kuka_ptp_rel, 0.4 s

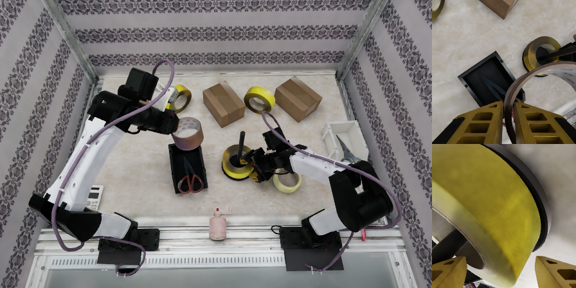R joints 25 83 37 -18 -27 76, 239 -107 53, 15 58 -80, -66 -54 -52, 52. L joints -23 80 96 -75 12 -8, 271 134 305, 37 -39 -84, -41 -88 24, 7. Camera -169 3 961, 49 1 -87, -1 -100 -1

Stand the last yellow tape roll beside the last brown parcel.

R: PTP_REL {A1 -0.01, A2 0.06, A3 0.02, A4 -0.03, A5 -0.01, A6 -0.01}
R: GRIP(52.7)
L: GRIP(0.0)
